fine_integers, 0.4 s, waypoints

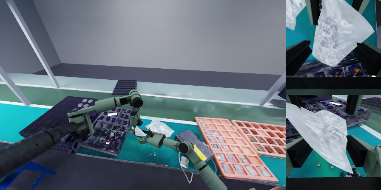R 552 5 100, 55 72 -43, 80 -61 0, 57. L 571 39 132, -1 -1 -100, -88 47 0, 73. Base. Camera 101 4 780, 82 -2 -57, -2 -100 1
55191,549,9961,-20740,-10258,-13137,5709,57100,3940,13156,16127,-26847,66,7310,0,0,0

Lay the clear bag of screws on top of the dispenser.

54957,-3251,10164,-20453,-10543,-12899,1574,54787,11459,15354,16094,-26957,110,7539,0,1,-12
